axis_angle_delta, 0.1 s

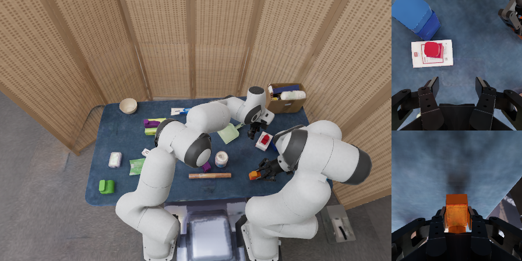R 270 -275 53, -10 64 -76, -99 -15 0, 30. L 478 -266 148, -13 -17 -98, -81 59 0, 56. Camera -141 46 1211, 52 2 -86, 0 -100 -2

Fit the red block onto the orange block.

right position: 0.8 -0.8 -2.1; rotation: -0.69 0.68 0.25 0.5; gripper: 0.0
left position: 2.0 -4.9 -1.1; rotation: -0.41 0.43 -0.80 3.9; gripper: 5.6
